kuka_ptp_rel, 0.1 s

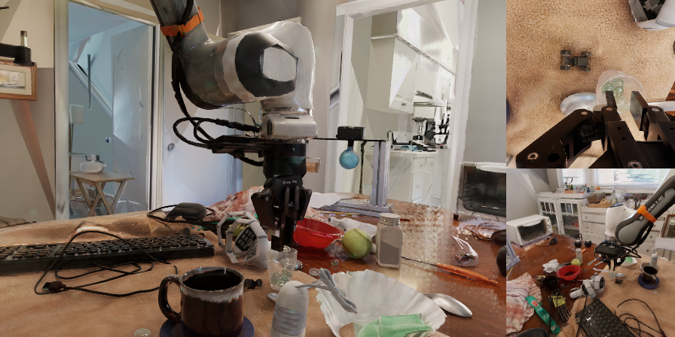R joints 1 25 -3 -119 -2 144 85, 590 -19 79, 0 -2 -100, 100 9 -1, 18. Camera 173 -394 249, 67 73 -9, 74 -67 4

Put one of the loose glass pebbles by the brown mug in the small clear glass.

PTP_REL {A1 0.06, A2 0.24, A3 -0.04, A4 0.06, A5 -0.10, A6 0.22, A7 0.11}
GRIP(0.0)
